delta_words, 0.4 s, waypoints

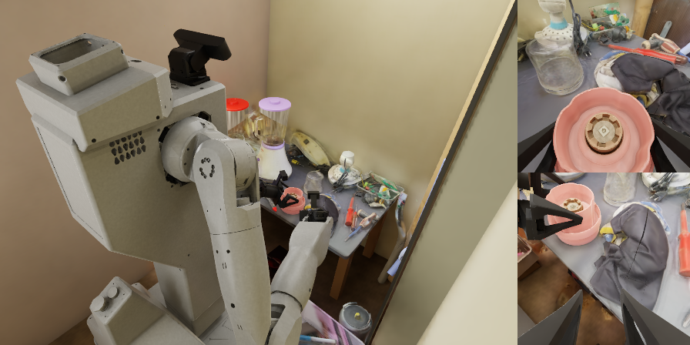R 201 874 961, 3 64 77, 100 -1 -3, 42. L 148 898 1136, 90 38 23, 25 1 -97, 83. Camera 964, 0 56 83, 100 0 0

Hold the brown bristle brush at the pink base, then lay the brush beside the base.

R left 18 down 5 away 19 tipnear 1 ccw 3 open 1 L up 21 away 1 tipaway 0 close 41
